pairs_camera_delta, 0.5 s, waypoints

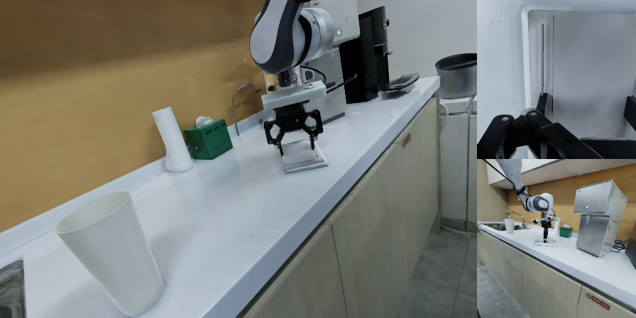R 157 -17 659, 26 91 32, -96 21 19, 73. Camera 254, -27 -91 -32

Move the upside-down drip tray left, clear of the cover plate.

position x=-38 y=-9 z=-31 rotation rx=+0.0 ry=+0.1 rz=-0.1 grip=-40
